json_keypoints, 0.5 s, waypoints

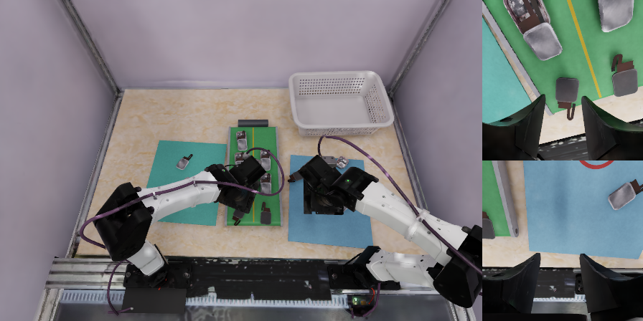R 169 -171 118, 36 1 -93, -2 -100 -2, 54. L 205 61 68, 33 -15 -93, -39 -92 1, 46. Camera -157 25 954, 51 3 -86, 1 -100 -3
{"right": {"points": [126.2, -172.1, 230.3, 169.8, -134.1, 118.9, 168.3, -207.8, 117.6]}, "left": {"points": [165.2, 79.3, 179.4, 191.9, 31.0, 67.9, 217.9, 91.9, 67.3]}}

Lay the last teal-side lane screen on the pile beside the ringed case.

{"right": {"points": [125.0, -173.3, 231.4, 170.3, -137.2, 120.0, 170.2, -211.1, 120.5]}, "left": {"points": [162.1, 75.7, 163.1, 187.3, 26.0, 51.8, 214.8, 85.4, 50.8]}}
